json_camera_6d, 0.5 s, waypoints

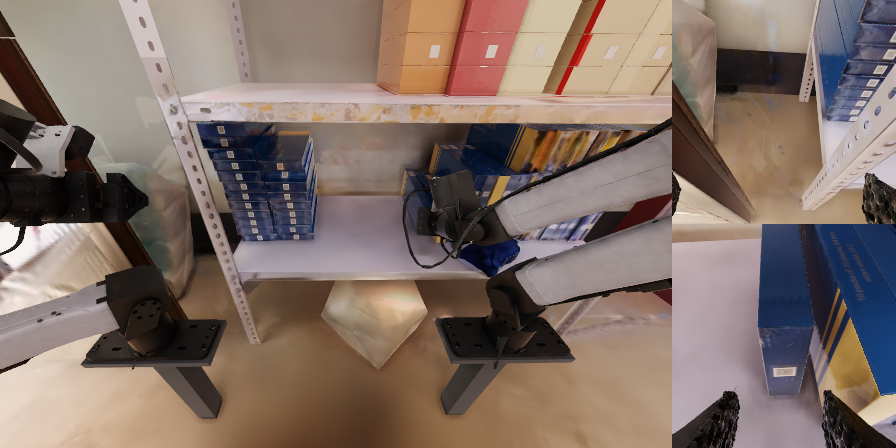R 247 -10 629, 8 -8 99, 100 6 -8, 45. L -364 -37 386, -1 -5 100, 100 -4 1, 94. Camera 426, 0 -82 -57
{"right": {"position": [0.247, -0.010, 0.629], "rotation": [0.052, -0.995, -0.080, 0.995, 0.058, -0.080], "gripper": 0.045}, "left": {"position": [-0.364, -0.037, 0.386], "rotation": [-0.038, -0.998, -0.055, 0.999, -0.039, 0.010], "gripper": 0.094}}

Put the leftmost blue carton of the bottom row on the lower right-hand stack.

{"right": {"position": [0.248, -0.044, 0.662], "rotation": [0.055, -0.996, -0.067, 0.994, 0.060, -0.087], "gripper": 0.044}, "left": {"position": [-0.365, -0.037, 0.386], "rotation": [-0.038, -0.998, -0.055, 0.999, -0.039, 0.010], "gripper": 0.094}}
